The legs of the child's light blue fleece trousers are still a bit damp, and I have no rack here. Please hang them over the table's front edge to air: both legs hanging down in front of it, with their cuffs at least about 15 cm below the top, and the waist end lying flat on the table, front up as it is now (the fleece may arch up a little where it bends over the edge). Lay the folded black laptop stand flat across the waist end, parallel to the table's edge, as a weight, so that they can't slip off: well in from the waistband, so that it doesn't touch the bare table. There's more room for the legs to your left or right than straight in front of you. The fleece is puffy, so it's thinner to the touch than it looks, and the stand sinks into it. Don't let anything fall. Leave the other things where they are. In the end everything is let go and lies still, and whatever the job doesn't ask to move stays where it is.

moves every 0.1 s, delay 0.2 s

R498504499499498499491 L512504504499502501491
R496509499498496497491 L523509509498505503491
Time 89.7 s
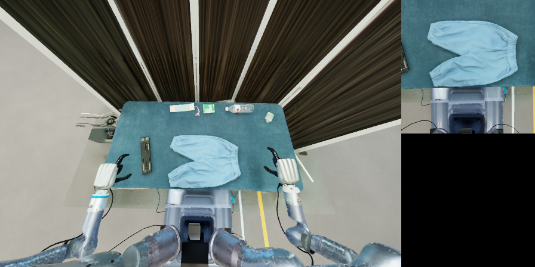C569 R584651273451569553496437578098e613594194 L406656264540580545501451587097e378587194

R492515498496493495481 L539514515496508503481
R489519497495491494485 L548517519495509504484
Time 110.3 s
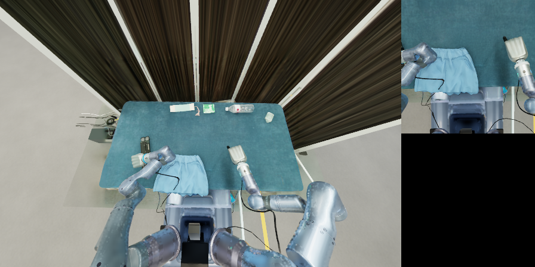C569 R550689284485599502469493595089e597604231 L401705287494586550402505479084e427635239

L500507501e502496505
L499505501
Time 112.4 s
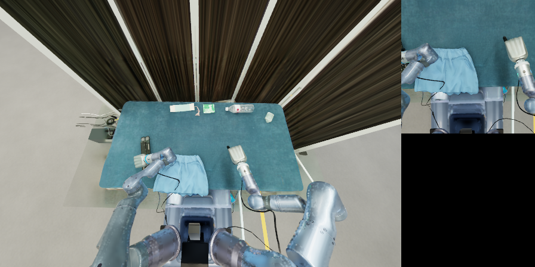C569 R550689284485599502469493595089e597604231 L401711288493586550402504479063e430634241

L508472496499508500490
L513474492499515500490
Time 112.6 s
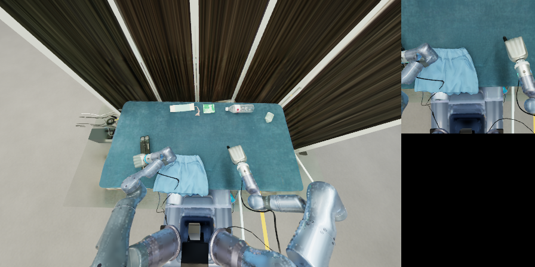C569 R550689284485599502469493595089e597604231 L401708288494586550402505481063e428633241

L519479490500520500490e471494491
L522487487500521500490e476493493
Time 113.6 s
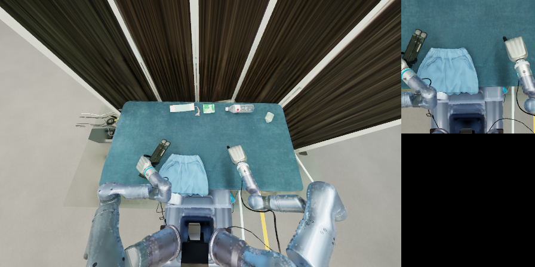C569 R550689284485599502469493595089e597604231 L425694277529587541414506550063e409629235

L526501490500523499490
L525501490500522500490e497490506
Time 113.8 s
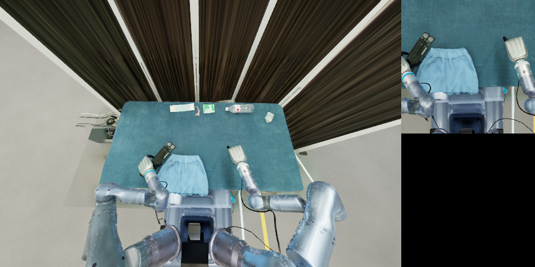C569 R550689284485599502469493595089e597604231 L430694275536586535424506564063e407627235

L525501490500522500490
L526502490499523499490
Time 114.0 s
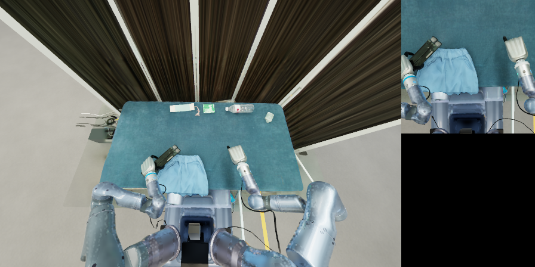C569 R550689284485599502469493595089e597604231 L435694273541586529435506576063e406625236

L526503490499523499490
L528503490500523499490
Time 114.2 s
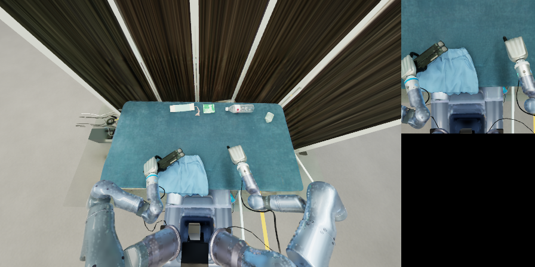C569 R550689284485599502469493595089e597604231 L440695271545587521448507585063e406623237

L529504489500523500490
L531505487500522500490
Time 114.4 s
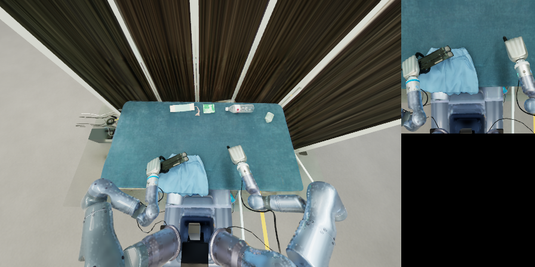C569 R550689284485599502469493595089e597604231 L445695269549586513463507593063e405620239

L533506486500522499490
L530509488499518499490e505501503
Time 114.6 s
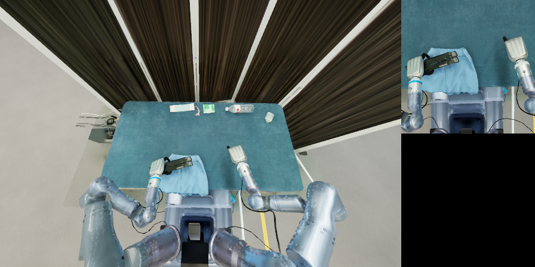C569 R550689284485599502469493595089e597604231 L451696266550587505478507597063e406619240

L526510489499514500490
L519508492500509499490
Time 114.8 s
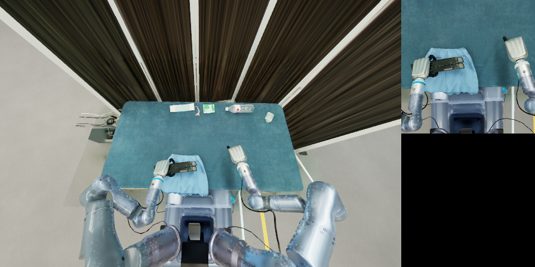C569 R550689284485599502469493595089e597604231 L457698263550586497493507599063e408618242

L515506494500507499490
L508503497500503500490
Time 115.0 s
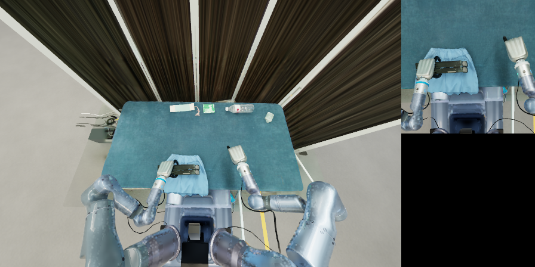C569 R550689284485599502469493595089e597604231 L461700262550586493501508600063e409619242

L504500498
hold
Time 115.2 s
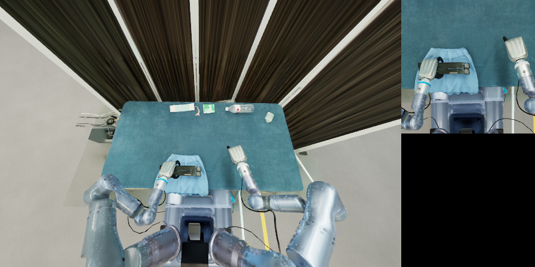C569 R550689284485599502469493595089e597604231 L463701261550586491505508600063e410620242

hold
hold
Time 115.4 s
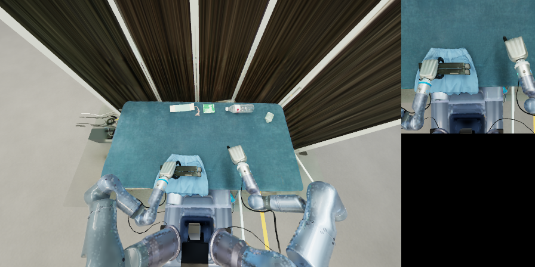C569 R550689284485599502469493595089e597604231 L464701260549586491505507600063e410620242

hold
L501506500501500500490
L501511500502499500490
L501511499
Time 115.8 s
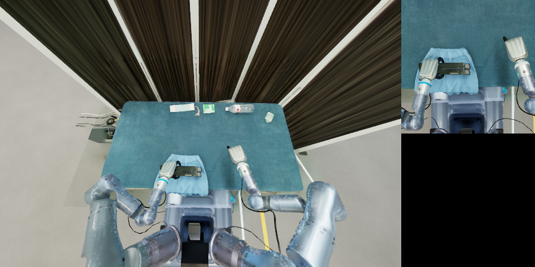C569 R550689284485599502469493595089e597604231 L464701261549587491505507600063e410621242

L501509499501499499490
L500508500
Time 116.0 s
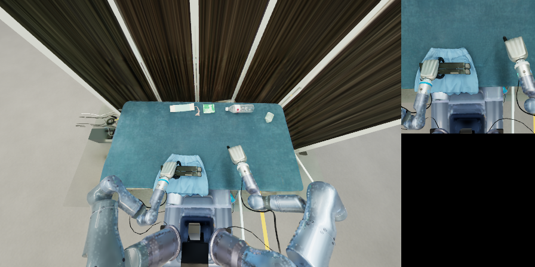C569 R550689284485599502469493595089e597604231 L464704261549587493504506600063e411623241

L500505499
L501505499
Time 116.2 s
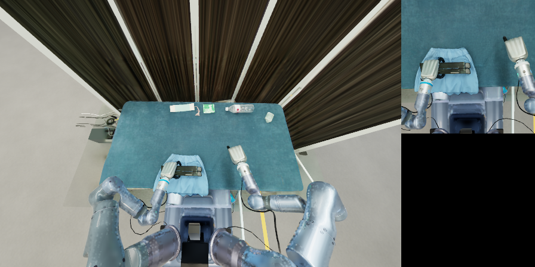C569 R550689284485599502469493595089e597604231 L464705261550586494504505600063e411624240

L501506499
L500507499
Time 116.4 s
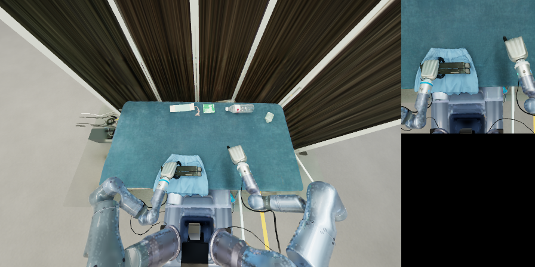C569 R550689284485599502469493595089e597604231 L464706261550586494504505600063e411625240

L500505499
L501502499501500500525
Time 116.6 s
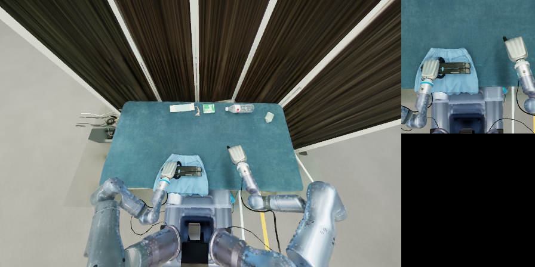C569 R550689284485599502469493595089e597604231 L464707261550586494504505600063e411626240

L501501499501500500525
L500501499500500500519
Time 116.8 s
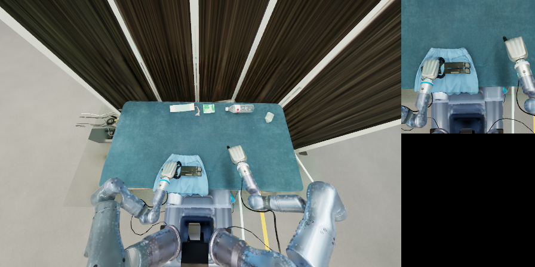C569 R550689284485599502469493595089e597604231 L464708261550586494503505600063e412626239

L499501499499500500505
hold
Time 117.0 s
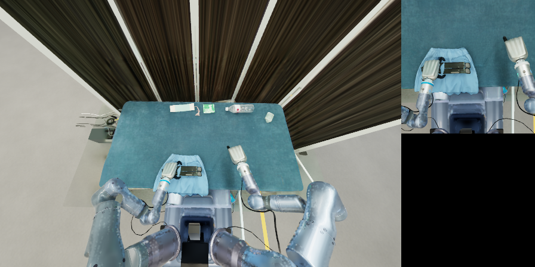C569 R550689284485599502469493595089e597604231 L465708261550586495503504600075e412627239

hold
hold
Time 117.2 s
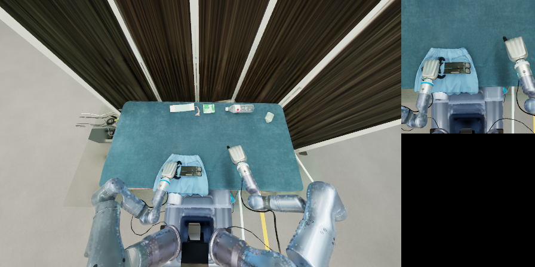C569 R550689284485599502469493595089e597604231 L464708261550586495504504600076e412627239

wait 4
L499490501499501500500
L499480501498502500500
L490470507500501501500
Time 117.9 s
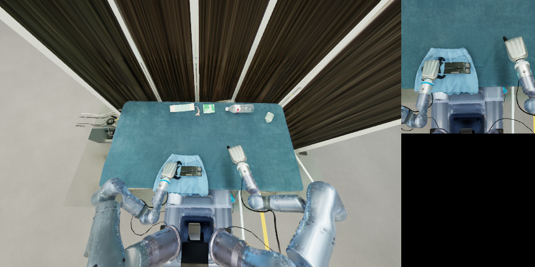C569 R550689284485599502469493595089e597604231 L464708260550586494504505600076e411626239

L482465511501501502500
L466473516504500504506
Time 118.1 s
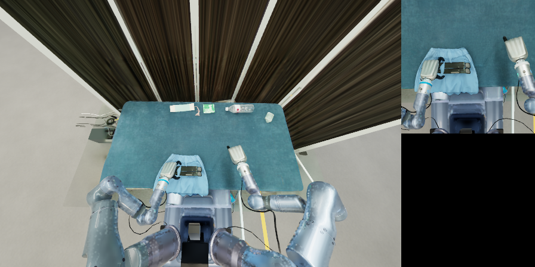C569 R550689284485599502469493595089e597604231 L463703260550586491505507600076e410621241

L455483517507501506506
L449489515509501507507
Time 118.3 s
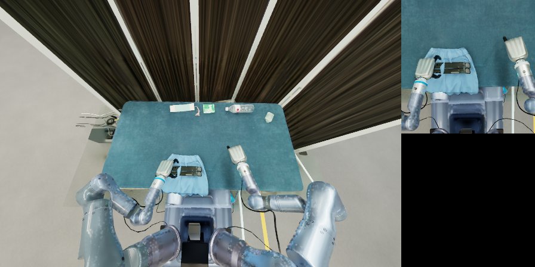C569 R550689284485599502469493595089e597604231 L459696263549587493505505600077e406614243

L450489516510501507506
L451488515509501507508
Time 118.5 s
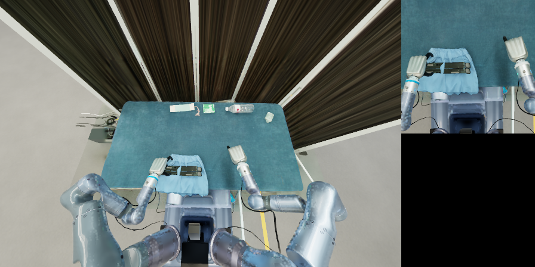C569 R550689284485599502469493595089e597604231 L449693267545589498505500600079e402608242

L452486516509502506507
L457487514508502505508e483481485
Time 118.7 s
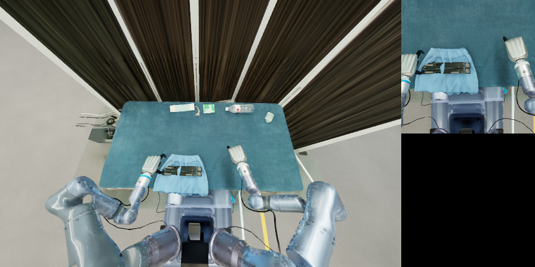C569 R550689284485599502469493595089e597604231 L439691270541591504506493600082e398604239

L461488512508502505507e486485486
L472491509506502504507
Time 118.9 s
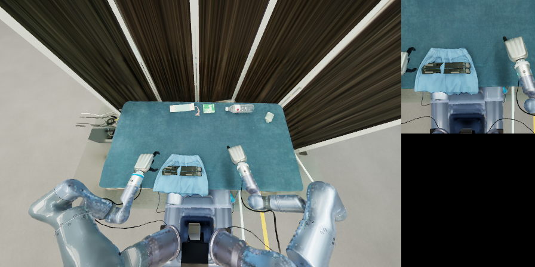C569 R550689284485599502469493595089e597604231 L429688274538592509507487599086e395600237

L480494506504501503505
L491497503
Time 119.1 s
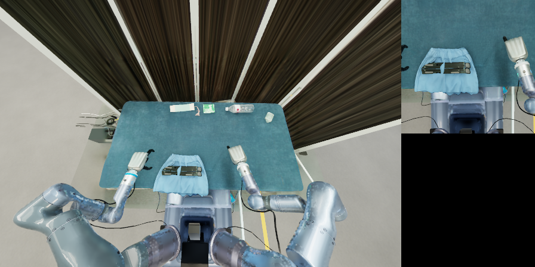C569 R550689284485599502469493595089e597604231 L422685276535593514509482598089e392597234

L497500500
hold
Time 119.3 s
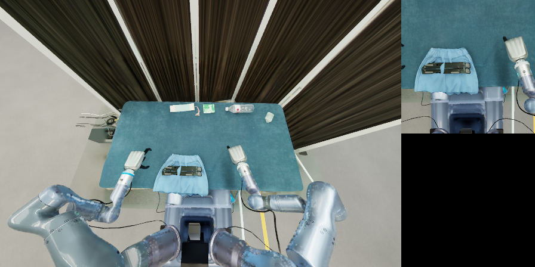C569 R550689284485599502469493595089e597604231 L418684277534593516509480598091e391596234

hold
hold
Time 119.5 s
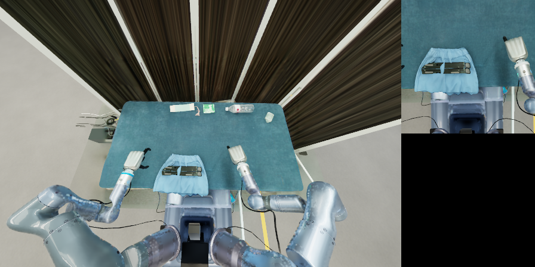C569 R550689284485599502469493595089e597604231 L418684277534593516509480598091e391596234

hold
hold
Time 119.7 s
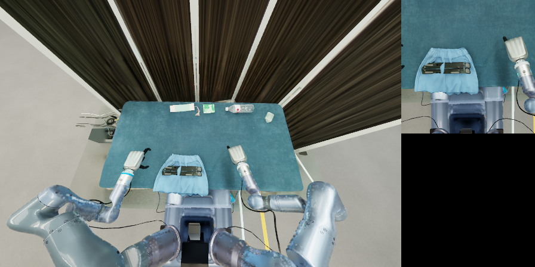C569 R550689284485599502469493595089e597604231 L418684277534593516509480598091e391596234

hold
hold
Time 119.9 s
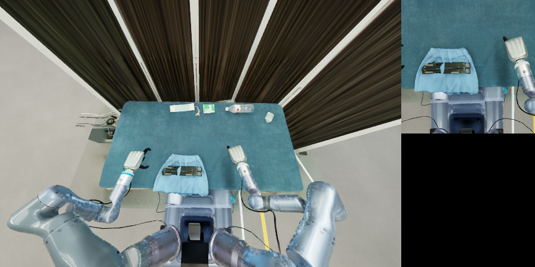C569 R550689284485599502469493595089e597604231 L418684277534593516509480598091e391596234

hold
hold
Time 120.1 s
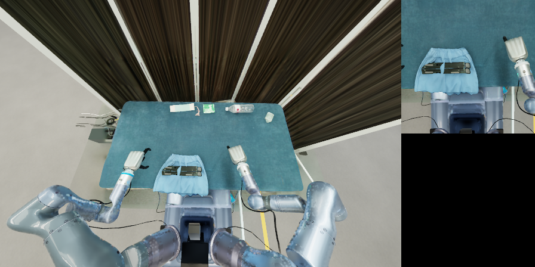C569 R550689284485599502469493595089e597604231 L418684277534593516509480598091e391596233

hold
hold
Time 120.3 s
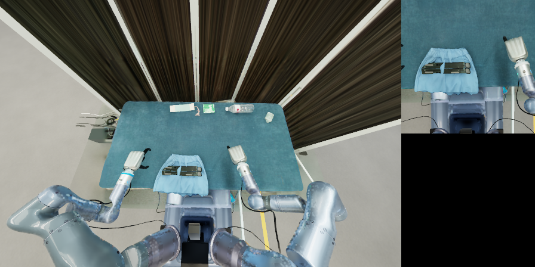C569 R550689284485599502469493595089e597604231 L418684277534593516509480598091e391596233

hold
hold
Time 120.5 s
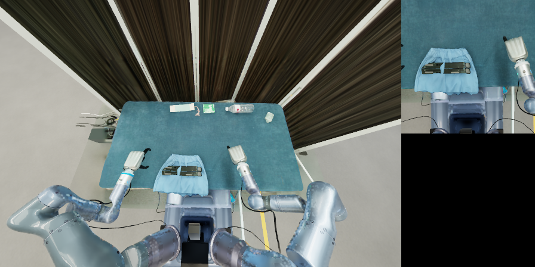C569 R550689284485599502469493595089e597604231 L418684277534593516509480598091e391596233

done
